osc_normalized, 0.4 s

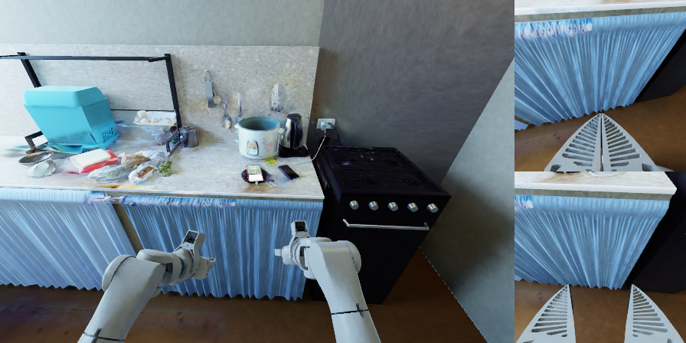R 559 -106 -50, 62 3 -78, 5 -100 0, 100. L 522 186 -57, 60 -21 -77, -28 -96 4, 0. Base. Camera 53 23 626, 85 0 -53, 0 -100 1

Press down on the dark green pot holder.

[0.396, 0.345, 0.358, -0.006, -0.101, 0.017, -0.67, 0.331, -0.125, 0.409, -0.021, -0.130, -0.179, 1.00, 0.000, 0.000, 0.000]
